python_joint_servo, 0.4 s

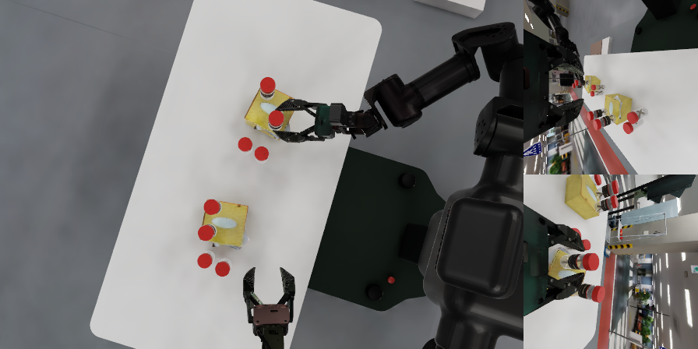R joints 5 -58 34 -125 -49 3 -35, 473 -193 156, 93 19 -32, 20 -98 0, 55. L joints -111 92 -112 -134 -121 -32 35, 378 183 270, 26 -68 -69, 95 31 5, 62. Camera 441 39 1372, 2 -6 -100, -95 -31 0
right.servo_j([0.080, -1.012, 0.589, -2.179, -0.848, 0.058, -0.619])
right.gripper.move(0.055)
left.servo_j([-1.941, 1.599, -1.960, -2.336, -2.112, -0.552, 0.606])
left.gripper.move(0.062)

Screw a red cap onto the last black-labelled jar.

right.servo_j([0.229, -1.177, 0.462, -2.383, -0.928, 0.035, -0.714])
left.gripper.move(0.063)
